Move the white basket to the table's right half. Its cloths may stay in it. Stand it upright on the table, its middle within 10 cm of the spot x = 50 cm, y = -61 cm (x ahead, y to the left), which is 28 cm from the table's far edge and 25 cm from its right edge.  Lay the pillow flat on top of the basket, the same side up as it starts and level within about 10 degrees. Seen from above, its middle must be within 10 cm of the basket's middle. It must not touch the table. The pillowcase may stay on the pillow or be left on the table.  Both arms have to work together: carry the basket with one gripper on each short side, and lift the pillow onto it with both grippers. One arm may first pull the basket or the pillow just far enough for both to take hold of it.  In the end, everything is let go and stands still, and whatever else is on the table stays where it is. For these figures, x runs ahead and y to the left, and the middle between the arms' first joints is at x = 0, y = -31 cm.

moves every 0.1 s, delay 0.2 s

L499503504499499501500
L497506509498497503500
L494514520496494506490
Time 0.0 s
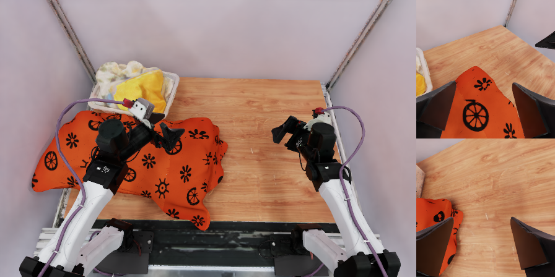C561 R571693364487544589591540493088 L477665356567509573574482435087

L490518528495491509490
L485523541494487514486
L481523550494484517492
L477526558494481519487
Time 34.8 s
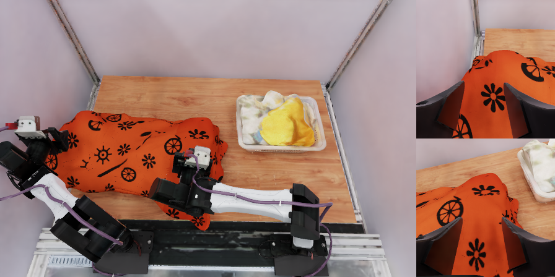C561 R492687339510518598598514487061 L377686360496518598600500504061

R499497501 L500502499
R499497501
R499497501
R499497501
R499498500
L500502500
hold
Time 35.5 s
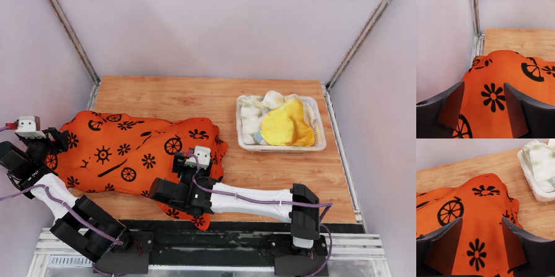C561 R492686339510518598598515487061 L377686360496518598600499504061

hold
hold
hold
hold
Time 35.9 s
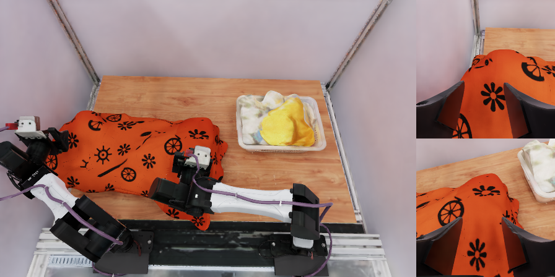C561 R492686339510518598598515487061 L377686360496519598600499504061

hold
R500501503 L499502501500501500495
R501502505 L498504502500501500495
R502506512500500500490 L495510504500503500486
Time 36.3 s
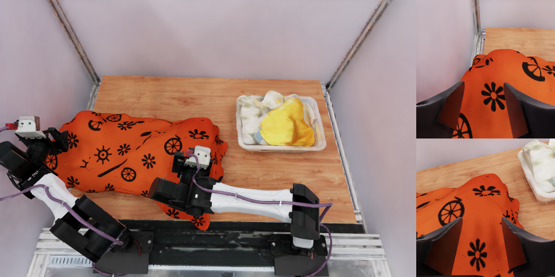C561 R492686339510518598598516487061 L376687360496519598600499505060

R505511517500499499490 L492515506500504500490
R508518524499499498488 L491520507501506501493
R507521527499499498494 L492520507502506502500
R502522523 L495519505503506503500
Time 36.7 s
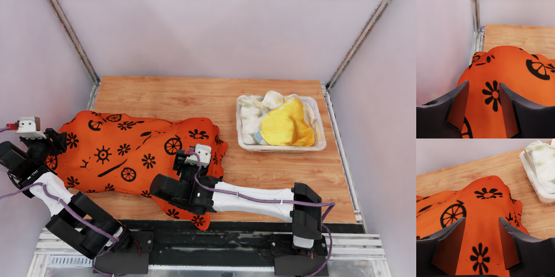C561 R493688343510517598598517487050 L374692361497522598600496504047

R500524518499497499500 L499521503504505504500
R498527511498496499500 L502523500503505503500
R497530506498496499500 L504524499503504502500
R498531503498497499500 L503517499503504502500
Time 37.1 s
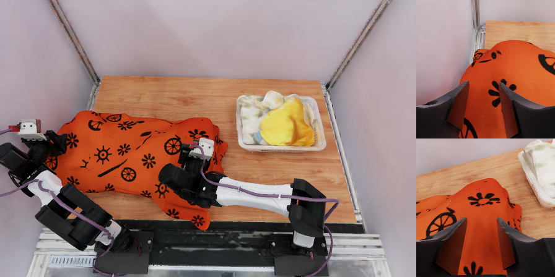C561 R494693350511516598597518486047 L372698362499521598600497502047

R498532501498498498500 L503513499503503503500
R499531501498498497500 L504513498
R499530501498498496500 L505513498
R500529501497498495500 L506513497499502498500
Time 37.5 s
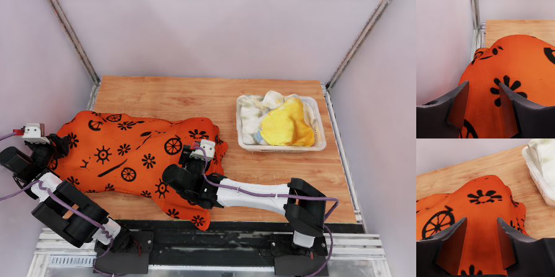C561 R493696350510516598597521487047 L372700363500518598600500500047

R500526501497498494500 L506513497499502497500
R501524501497498494500 L506513497499502497500
R501523501497498494500 L506513497499502497500
R502523500497498494500 L506513497498502497500
